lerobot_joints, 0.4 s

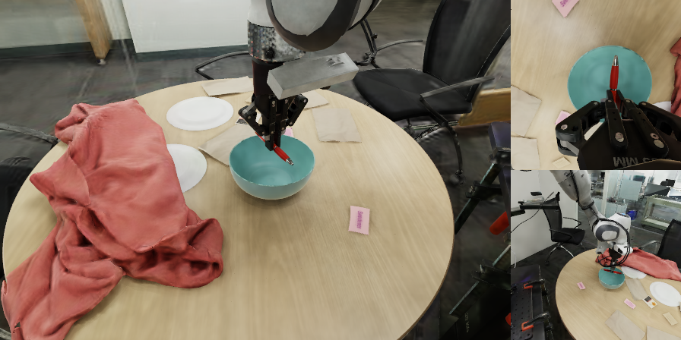R joints 23 35 -20 -113 19 147 27, 609 36 109, 0 1 -100, 61 80 0, 11. Camera 449 483 447, 31 -69 -65, -92 -39 -1
{"j1.pos": 22.9, "j2.pos": 35.3, "j3.pos": -19.7, "j4.pos": -113.4, "j5.pos": 19.4, "j6.pos": 146.7, "j7.pos": 26.9, "grip.pos": 12}

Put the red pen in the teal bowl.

{"j1.pos": 22.1, "j2.pos": 38.0, "j3.pos": -18.6, "j4.pos": -113.0, "j5.pos": 20.9, "j6.pos": 149.0, "j7.pos": 25.4, "grip.pos": 1}
